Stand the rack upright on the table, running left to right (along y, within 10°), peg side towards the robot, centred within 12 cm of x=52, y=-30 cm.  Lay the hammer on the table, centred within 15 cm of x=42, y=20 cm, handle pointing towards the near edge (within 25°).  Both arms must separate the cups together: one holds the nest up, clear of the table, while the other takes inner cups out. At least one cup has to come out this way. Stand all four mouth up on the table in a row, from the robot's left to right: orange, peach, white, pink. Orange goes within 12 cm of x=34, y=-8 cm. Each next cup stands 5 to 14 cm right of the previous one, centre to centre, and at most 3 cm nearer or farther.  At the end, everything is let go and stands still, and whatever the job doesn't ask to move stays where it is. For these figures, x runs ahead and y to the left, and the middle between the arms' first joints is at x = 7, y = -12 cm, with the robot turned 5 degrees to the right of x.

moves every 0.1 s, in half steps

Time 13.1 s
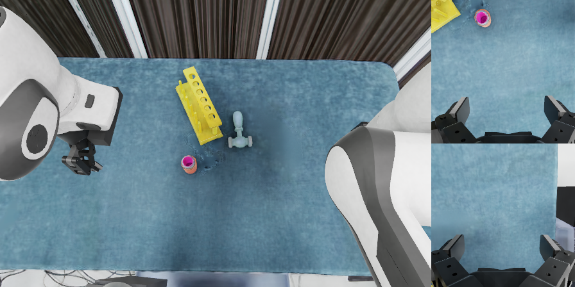C567 R563639293502600499490499400085e549553177 L438635308501600503489503401085e426553189

L507506504499504501465
L516510510499508501465
L538524521497520503466
L561540535494530506480
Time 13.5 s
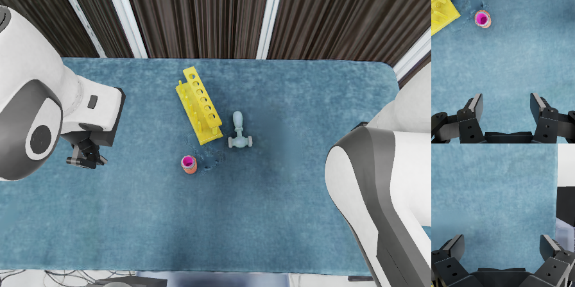C567 R563639293502600499490499400085e549553177 L440636309501600503485503401052e426553190

L557540533493526504495
L564548540492530506500
L569550547490534507500
L569548547490536507500
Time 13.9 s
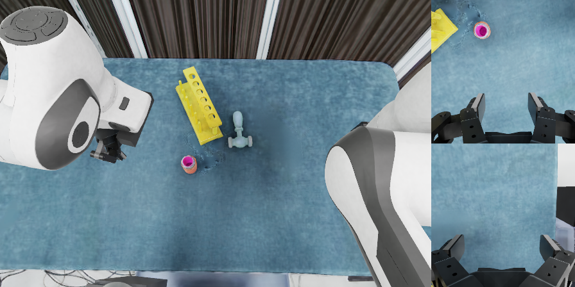C567 R563639293502600499490499400085e549553177 L448641313498600501472501404050e426549198

L574552550490538507500
L577554553490538507500
L571552553492538509500
L571554553490538510500
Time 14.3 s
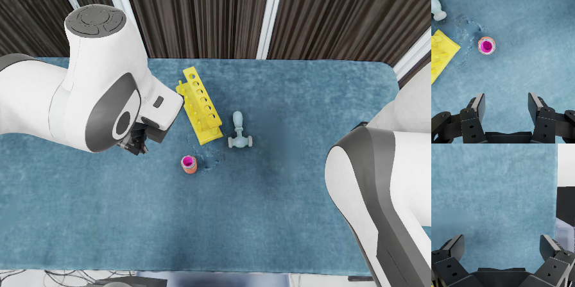C567 R563639293502600499490499400085e549553177 L459648319496600499456497410050e428546211

L573554554490540510500
L569552553492538509500
L571554553492538509500
L573556554493540510500
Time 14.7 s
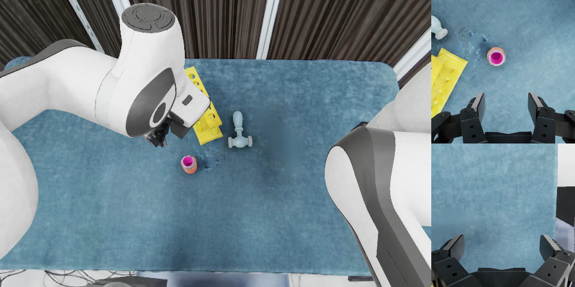C567 R563639293502600499490499400085e549553177 L469654325492600496441492420050e432545225

L570554551493538510500
L574554553493540510500
L576556554493540510500
L571554553492538509500
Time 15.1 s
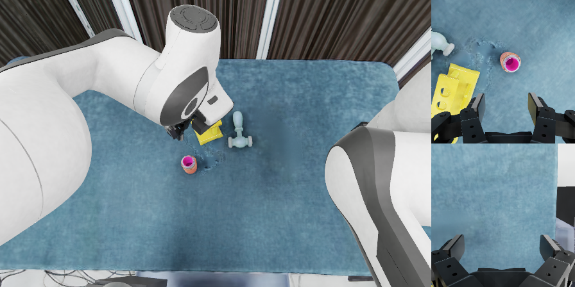C567 R563639293502600499490499400085e549553177 L479660330487599495428488432050e437546238

L573556554492538509500
L576558554492540509500
L571556553493538510500
L574556553493538510500
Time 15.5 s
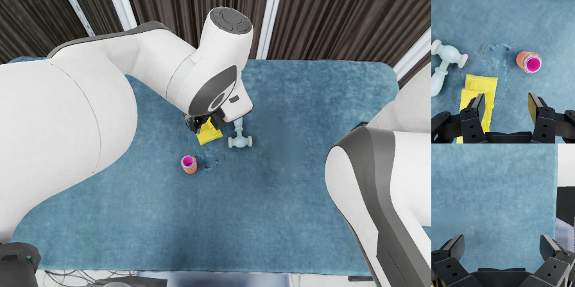C567 R563639293502600499490499400085e549553177 L490667337483599496418484446050e443550250

L576556551492540511500
L571554547490538510500
L571554547490538510500
L573554549489538511500
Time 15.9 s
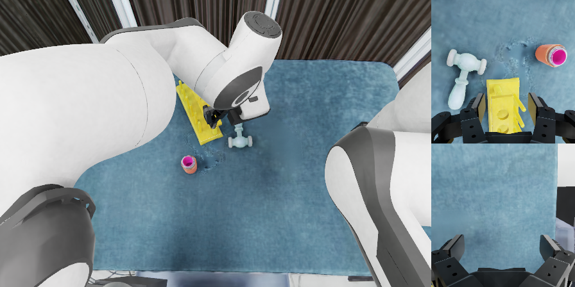C567 R563639293502600499490499400085e549553177 L500674343480598496410480462050e448556261

L567552549492536511500
L564550546492534511500
L559546540492532511500
L550540535493528510500
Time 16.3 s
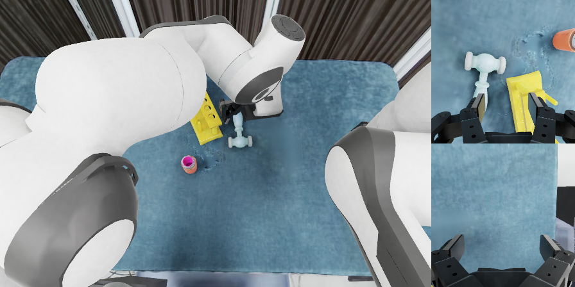C567 R563639293502600499490499400085e549553177 L510680348476597497406476477050e454563270

L539532529494524509500
L531526525494520509500
L523522522494518509500
L520518520497514509500
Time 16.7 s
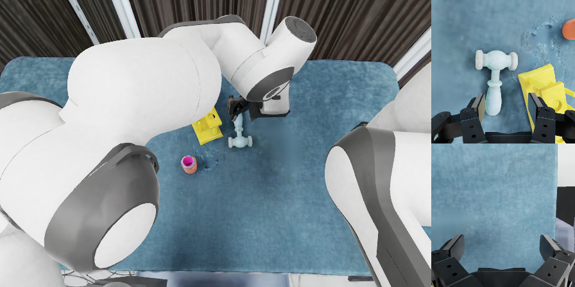C567 R563639293502600499490499400085e549553177 L514683351475597497404475485050e458568274

L519518518497514509500
L519518515497512509500
L514516511496512507500
L514516511497510506500
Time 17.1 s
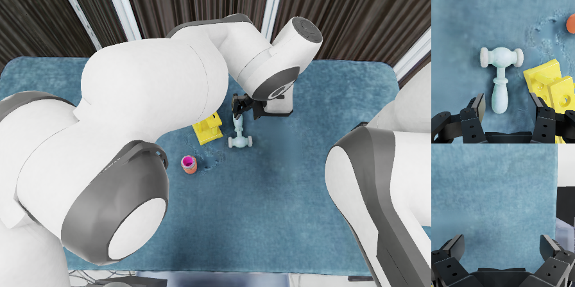C567 R563639293502600499490499400085e549553177 L517684353474596498404474489050e460570276

L513516513497512506500
L509514511499510507500
L506512508499508507500
L506510506499506507500
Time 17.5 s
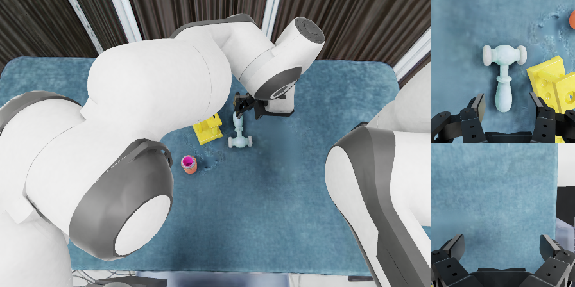C567 R563639293502600499490499400085e549553177 L518685354474596498404473491050e460572277

L503508503497506506500
L501508504497506506500
L501508504499504504500
L501506504
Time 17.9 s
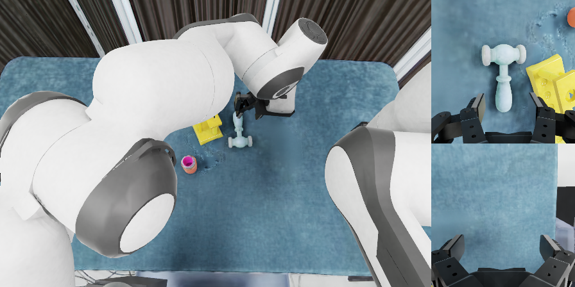C567 R563639293502600499490499400085e549553177 L518686354471596498404471494050e461573277

L501504501
hold
hold
hold
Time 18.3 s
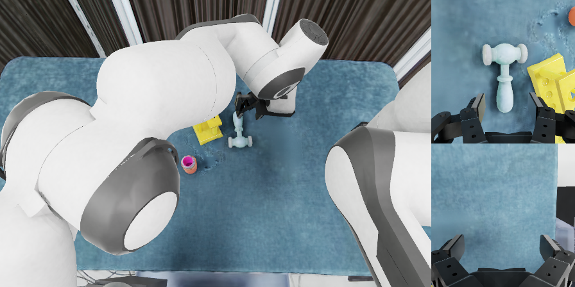C567 R563639293502600499490499400085e549553177 L518686354471596498404471494050e462574278

hold
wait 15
L496506507500500494500
L492508517501500490500
L486516537501502479500
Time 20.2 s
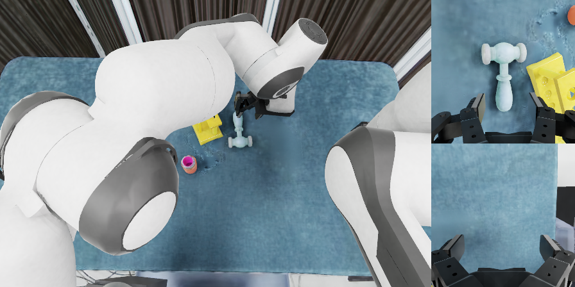C567 R563639293502600499490499400085e549553177 L518686355472596499404472494050e461574278

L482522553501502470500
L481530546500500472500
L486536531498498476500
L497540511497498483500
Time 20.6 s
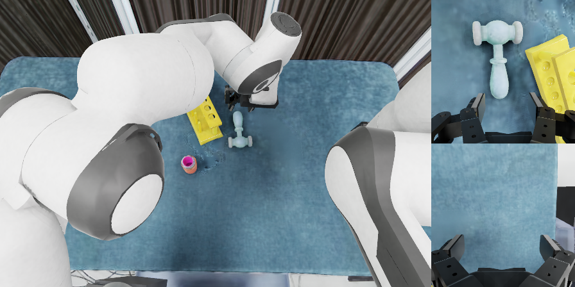C567 R563639293502600499490499400085e549553177 L513690363480598501402480496050e457574280

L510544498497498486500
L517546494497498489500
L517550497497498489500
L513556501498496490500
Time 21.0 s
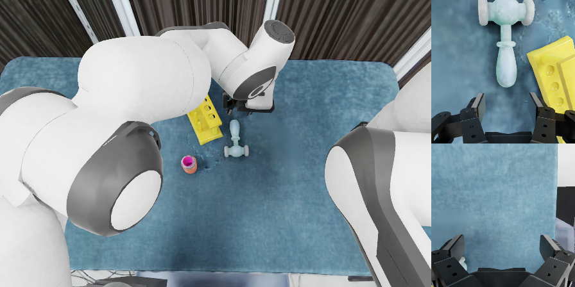C567 R563639293502600499490499400085e549553177 L512694361482598500402482497050e456574281

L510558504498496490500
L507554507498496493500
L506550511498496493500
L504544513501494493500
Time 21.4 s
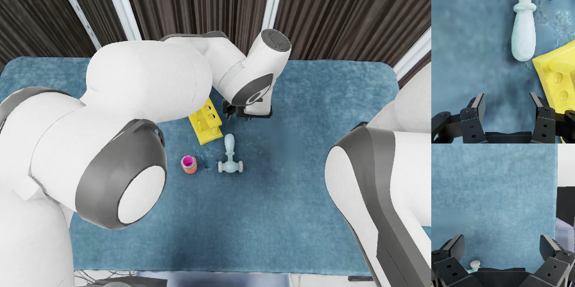C567 R563639293502600499490499400085e549553177 L512700360482598499402482497050e457576283

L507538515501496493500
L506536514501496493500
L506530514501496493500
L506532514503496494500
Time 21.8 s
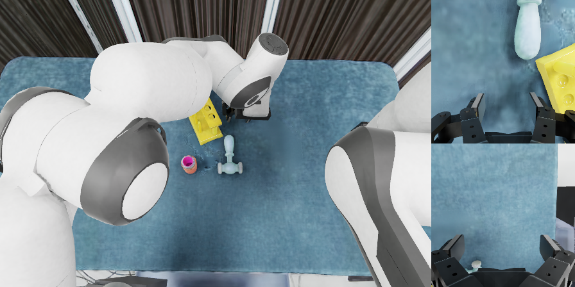C567 R563639293502600499490499400085e549553177 L512703360483599499402483497050e457578284

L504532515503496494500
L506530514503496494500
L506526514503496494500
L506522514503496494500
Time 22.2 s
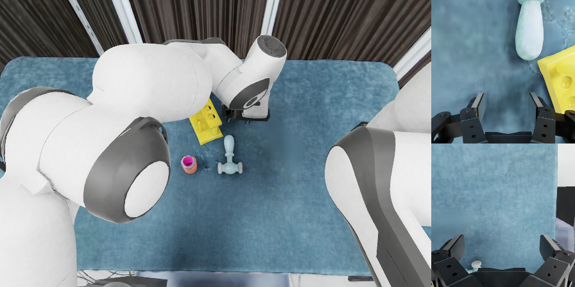C567 R563639293502600499490499400085e549553177 L512704360483599498401483497050e457578284

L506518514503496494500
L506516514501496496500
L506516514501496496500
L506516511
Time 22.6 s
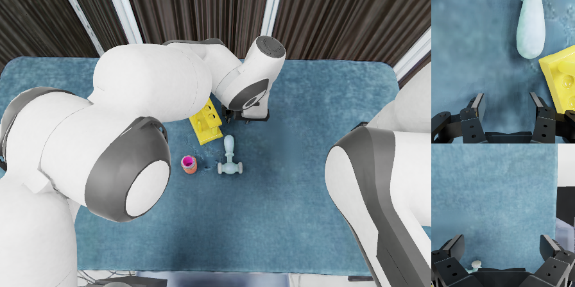C567 R563639293502600499490499400085e549553177 L512705361484599499401484496050e457579285

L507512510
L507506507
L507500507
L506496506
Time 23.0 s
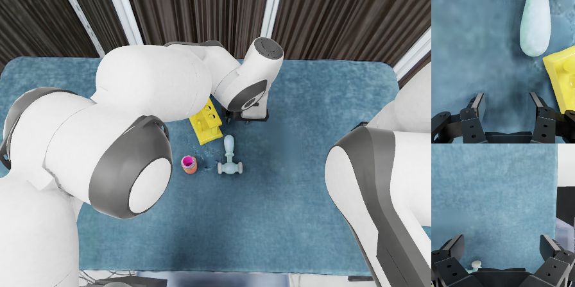C567 R563639293502600499490499400085e549553177 L512707362485599499401485495050e457580285

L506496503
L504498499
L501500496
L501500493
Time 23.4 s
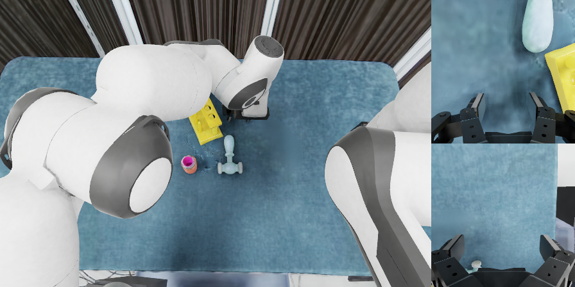C567 R563639293502600499490499400085e549553177 L512707362486599500401486495050e458580286

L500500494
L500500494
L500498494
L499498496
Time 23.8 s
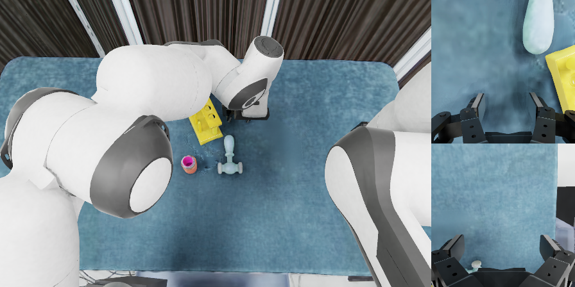C567 R563639293502600499490499400085e549553177 L512707362486599499401486495050e458580286

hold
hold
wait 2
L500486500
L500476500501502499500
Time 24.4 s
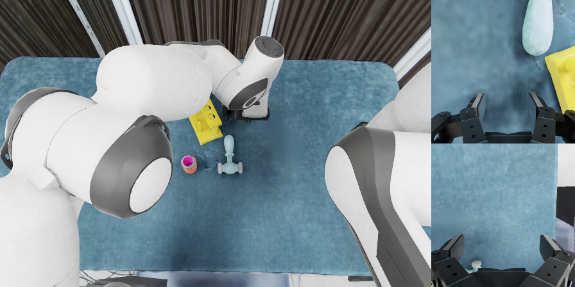C567 R563639293502600499490499400085e549553177 L513707362485599499401485495050e457580285

L500446500501502496500
L499416499501502493500
L493378496500504492500
L487352493501506490500
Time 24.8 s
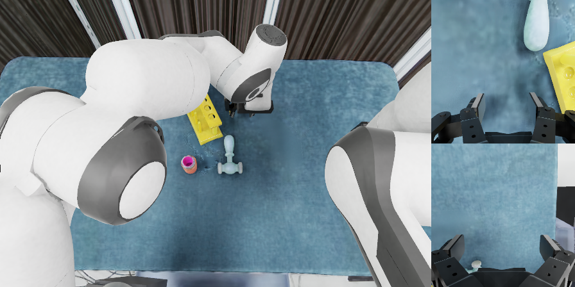C567 R563639293502600499490499400085e549553177 L515696363489599499401489494050e456576283

L475370465501506490500
L465400435501506490500
L459436413500506492500
L452470395500506494500
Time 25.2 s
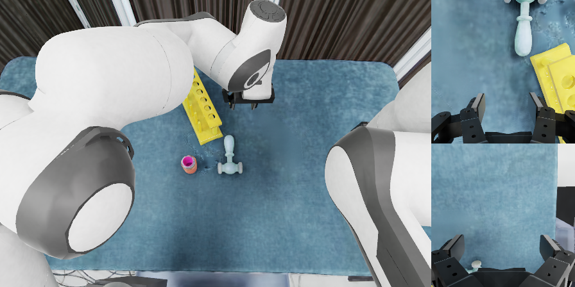C567 R563639293502600499490499400085e549553177 L514680357494600498400494496050e451566274

L452490392503506491500
L452500392504506490500
L453502399506506491500
L454500410506504494500
